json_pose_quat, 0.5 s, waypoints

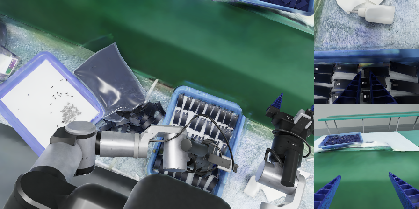R 543 -301 137, 97 -1 -24, -1 -100 -1, 103. L 278 -143 15, 12 -59 -80, -99 -5 -11, 18. Camera 135 22 1155, 22 9 -97, 38 -93 0
{"right": {"position": [0.543, -0.301, 0.137], "rotation": [0.000, 0.789, -0.008, 0.615], "gripper": 0.103}, "left": {"position": [0.278, -0.143, 0.015], "rotation": [0.177, 0.675, -0.666, 0.264], "gripper": 0.018}}

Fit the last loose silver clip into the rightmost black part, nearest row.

{"left": {"position": [0.294, -0.091, 0.095], "rotation": [0.148, 0.754, -0.566, 0.297], "gripper": 0.020}}
